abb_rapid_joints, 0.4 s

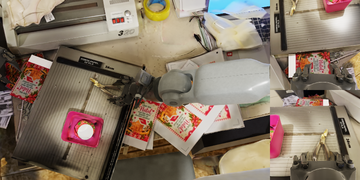R joints 20 56 -91 101 82 -14 8, 461 82 52, 28 62 -73, 91 -41 0, 61. L joints -30 -37 74 -62 -12 -26 81, 529 394 147, -12 -19 -97, -85 53 0, 51. Camera 114 45 1022, 33 -5 -94, -14 -99 0
T_ROB_R: MoveAbsJ [20.4,55.6,-90.9,101.0,81.7,-13.6,8.0], vmax, fine, tool0;
T_ROB_R: g_MoveTo 61.3;
T_ROB_L: MoveAbsJ [-29.7,-36.9,73.6,-61.8,-12.0,-26.2,80.9], vmax, fine, tool0;
T_ROB_L: g_MoveTo 50.7;

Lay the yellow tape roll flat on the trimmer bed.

T_ROB_R: MoveAbsJ [24.6,51.8,-90.4,105.4,83.2,-16.5,7.0], vmax, fine, tool0;
T_ROB_R: g_MoveTo 62.4;
T_ROB_L: g_MoveTo 49.6;
